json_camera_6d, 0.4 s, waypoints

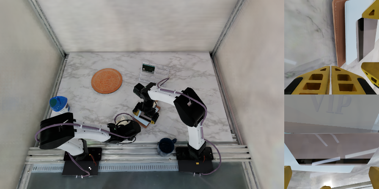R 15 144 986, -14 72 68, 88 40 -24, 92. L -24 197 959, 43 -2 90, 54 -79 -28, 0. Camera 954, 1 -51 -86
{"right": {"position": [0.015, 0.144, 0.986], "rotation": [0.446, -0.570, 0.690, 0.883, 0.404, -0.237], "gripper": 0.092}, "left": {"position": [-0.024, 0.197, 0.959], "rotation": [-0.718, -0.613, 0.329, 0.544, -0.790, -0.283], "gripper": 0.000}}

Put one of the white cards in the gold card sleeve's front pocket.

{"right": {"position": [0.017, 0.130, 0.969], "rotation": [0.455, -0.599, 0.660, 0.883, 0.401, -0.245], "gripper": 0.093}, "left": {"position": [-0.024, 0.196, 0.959], "rotation": [-0.718, -0.613, 0.329, 0.544, -0.790, -0.283], "gripper": 0.000}}
